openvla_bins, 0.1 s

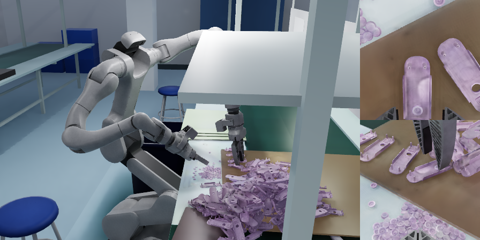R 120 195 1638, 67 47 57, 48 30 -82, 0. L 285 194 1699, 16 96 25, 53 -30 80, 42. Base. Camera 809, 0 -94 -34

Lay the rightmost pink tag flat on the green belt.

128 128 128 128 128 128 0 126 129 129 128 128 129 92 128 128 128
